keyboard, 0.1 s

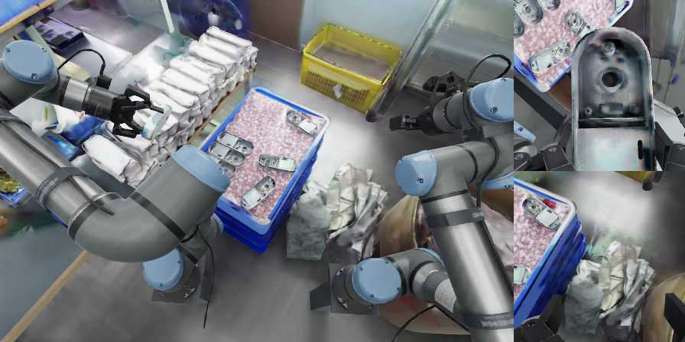R 437 622 489, 3 88 48, 100 1 -7, 87. L -268 609 496, 83 56 5, 48 -75 45, 66. Camera 1046, 1 87 49, 100 -1 0

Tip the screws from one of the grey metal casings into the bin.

L> d27 r1 s7 i5 e8 j3 x30
